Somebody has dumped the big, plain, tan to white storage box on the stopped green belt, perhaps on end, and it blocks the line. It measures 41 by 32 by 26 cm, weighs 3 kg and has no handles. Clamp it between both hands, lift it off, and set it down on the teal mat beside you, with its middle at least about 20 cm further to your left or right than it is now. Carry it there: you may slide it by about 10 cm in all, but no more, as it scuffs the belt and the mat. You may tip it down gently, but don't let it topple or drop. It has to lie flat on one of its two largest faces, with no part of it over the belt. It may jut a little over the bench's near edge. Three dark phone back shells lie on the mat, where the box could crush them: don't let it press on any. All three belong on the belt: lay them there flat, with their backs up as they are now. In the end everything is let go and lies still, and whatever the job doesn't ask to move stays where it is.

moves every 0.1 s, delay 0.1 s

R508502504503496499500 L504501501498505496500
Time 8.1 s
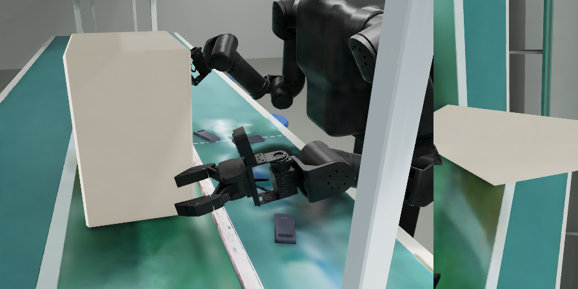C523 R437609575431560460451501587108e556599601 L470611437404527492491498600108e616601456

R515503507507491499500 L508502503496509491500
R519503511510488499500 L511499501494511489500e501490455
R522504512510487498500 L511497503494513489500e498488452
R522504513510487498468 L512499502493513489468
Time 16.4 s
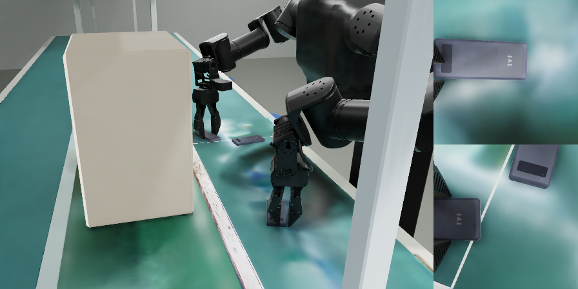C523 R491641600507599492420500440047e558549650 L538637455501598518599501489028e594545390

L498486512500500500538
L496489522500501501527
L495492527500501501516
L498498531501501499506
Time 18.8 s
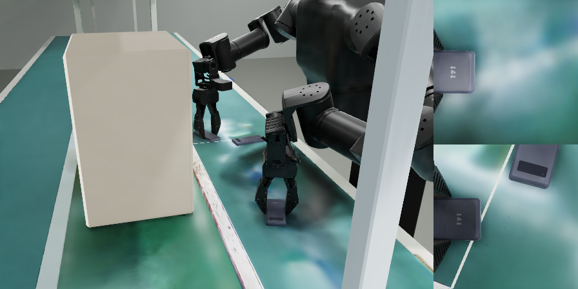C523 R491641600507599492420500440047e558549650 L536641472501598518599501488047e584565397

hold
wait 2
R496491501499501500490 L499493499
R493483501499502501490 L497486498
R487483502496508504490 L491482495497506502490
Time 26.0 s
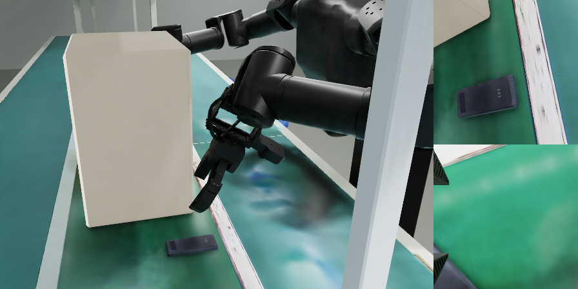C523 R441627605505600506400505503075e517549634 L484614443449584518493517402108e578545391

R528495496501481498500 L503476510502506518500
R528495497501481498500 L504476512503506518500
R529495497501480498500 L504476511502506517500
R529495496501480498500 L505477512502506516500
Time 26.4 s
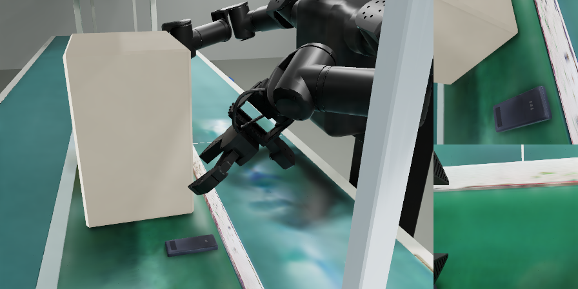C523 R451624602505600508403507475075e523543640 L484603447430567525481517403108e593537389

R531495496501481498500 L505476512503506516500
R531495496500481498500 L505476512503506517500
R532496497500481498500 L505477512502506517500
R532496497500481498500 L506477513503506516500
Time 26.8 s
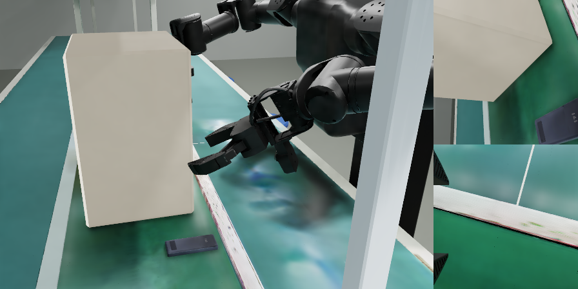C523 R462622600504599510414508449075e529535645 L484592451418546534469513406108e603529390

R533497496500481498500 L505476513503506516500
R533497496500481499500 L504476512503506516500
R534497497500480499500 L504477513503506516500
R534497498500480498500 L503477511502505516500
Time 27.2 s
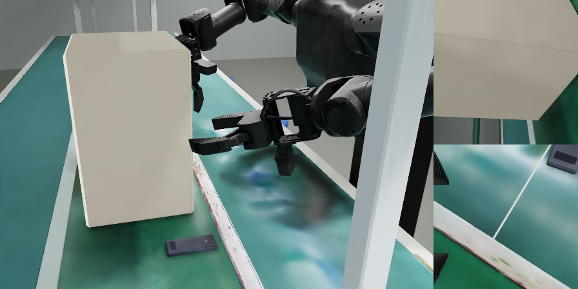C523 R475620597502599510432509427075e534526648 L485580456412523543458507410108e607526391

R534497498500481498500 L503477511503505516500e494504498
R534498497499481499500 L502476512503506517500
R535498497499481499500 L502477512503506517500
R535498498500482498500 L501477511503505517500
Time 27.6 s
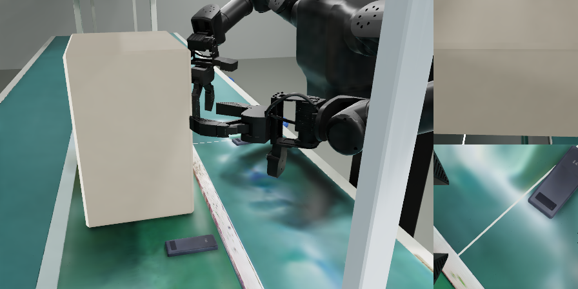C523 R488619595500600509455508411075e540518650 L485569461414498550450498414108e605529390

R535499498499482498500 L501478511503505517500
R534499497499481499500 L500478511502505517500
R535499499499481499500 L500479510502505517500
R535500497498481498500 L499479510503505517500
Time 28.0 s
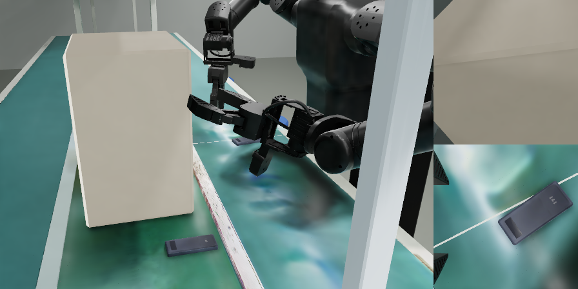C523 R501618594499600507481506402075e544511650 L486558466421475556445487418108e600538390

R535501499499481498500 L498480510503505518500
R534501498499481499500e507483497 L498480511502505518500
R532501498498483499500e506484496 L497483509502505517500
R522501501499489498500 L497489505501503511500
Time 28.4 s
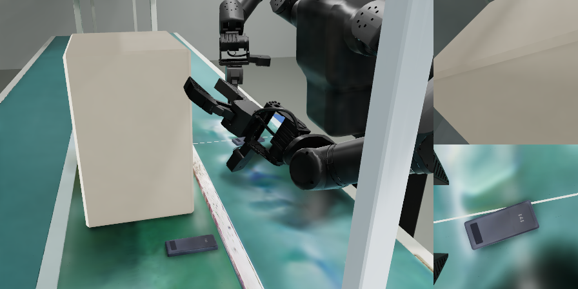C523 R514619592498600503508504400075e548506649 L486550471435455561443476421108e591549391

R518502501500491498500 L497493505501502509500
R517503500500490499500 L499491506501503510500
R518502500499490499500 L498492506501503510500
R515501500499492499500 L498494504501502508500
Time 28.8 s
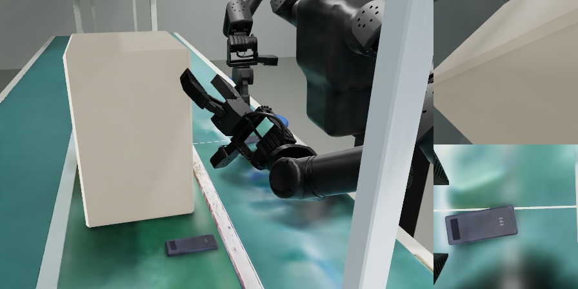C523 R521620592499600502523502403075e549504649 L485547474444445562444470423108e584556393

R511502501500494499500 L497495505501502506500
R509503500500494499500 L497496505500501505500
R508504500499494499500 L498496505500501505500
R509504500499495499500 L498496504500501504500
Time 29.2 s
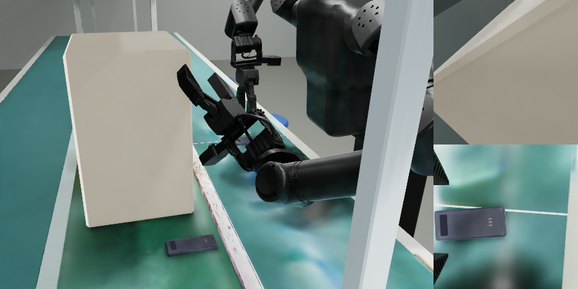C523 R524620592500600501532501405075e550503649 L484546476451440563445466424108e580561396

R509503500500495499500 L498496505500501504500
R508503500500496499500 L499496505500502504500e495511506
R505502500 L499498503e498509505
R503501500
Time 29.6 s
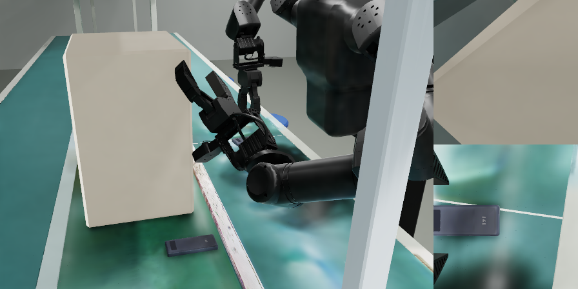C523 R527622592500600501538501407075e549504649 L483544478455437564445463425108e577564398

R502500500
R502500501
R502500501
R502500501
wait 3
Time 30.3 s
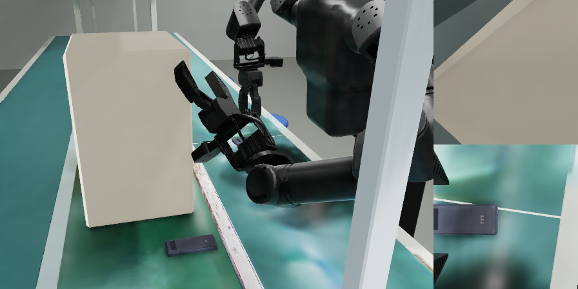C523 R527622592500600500538500407075e549504649 L483544477455437564445463425108e577565398

hold
R500513500
R500526500
R502530499
R502525500499500499500
R502521500
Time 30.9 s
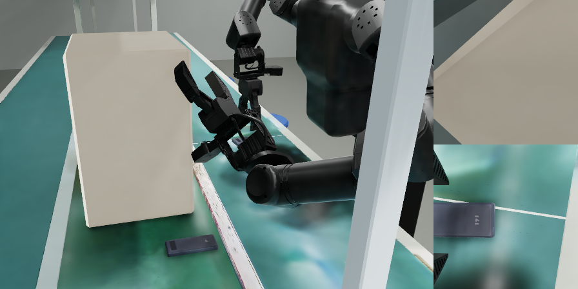C523 R528631592500600500539500408075e545510650 L483544477455437564445463425108e577565398

R500512500
R500510499
R498510500
R499511500
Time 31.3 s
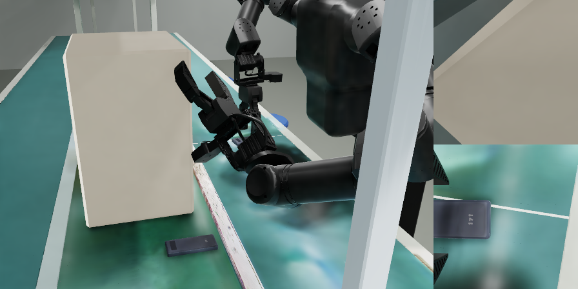C523 R528636592501600500539500408075e543514650 L483544477455437564445463425108e577565398

R499509500
R499508500
R499508500
R499508500
